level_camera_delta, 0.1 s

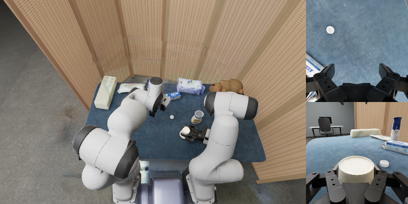R 205 1103 445, -90 14 40, 41 2 91, 55. L 1 951 531, 0 100 0, -50 0 -87, 85. Camera 1174, -2 84 54, 100 2 0

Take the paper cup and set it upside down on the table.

R498516503503501499501 L500500500500500500501
